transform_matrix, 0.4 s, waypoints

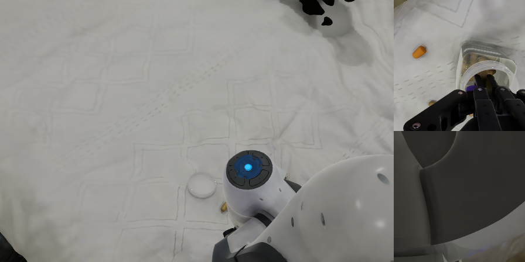R 533 -117 94, 2 -20 -98, 33 93 -18, 9. Camera 268 243 1011, 49 -37 -79, -61 -80 0
matrix: -0.945 0.328 0.018 0.533 0.318 0.927 -0.199 -0.117 -0.082 -0.182 -0.980 0.094; gripper: 0.009

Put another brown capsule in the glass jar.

matrix: -0.942 0.334 0.020 0.535 0.325 0.929 -0.176 -0.113 -0.077 -0.160 -0.984 0.093; gripper: 0.000
